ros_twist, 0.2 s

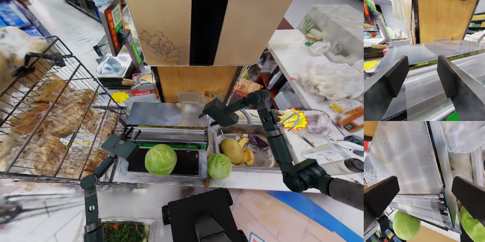R 639 -116 218, 30 40 -87, -54 -68 -50, 79. L 669 285 219, 79 -59 -17, -60 -80 0, 41. Base. Camera 325 88 806, 50 -10 -86, -23 -97 -3

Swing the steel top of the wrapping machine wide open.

right_twist: {linear: {x: 0.021, y: 0.000, z: -0.028}, angular: {x: -0.02, y: -0.02, z: -0.03}}
right_gripper: {position: 0.079}
left_twist: {linear: {x: 0.000, y: 0.000, z: 0.000}, angular: {x: 0.00, y: 0.00, z: 0.00}}
left_gripper: {position: 0.040}
cmd_vel: {linear: {x: 0.000, y: 0.000}, angular: {z: 0.00}}
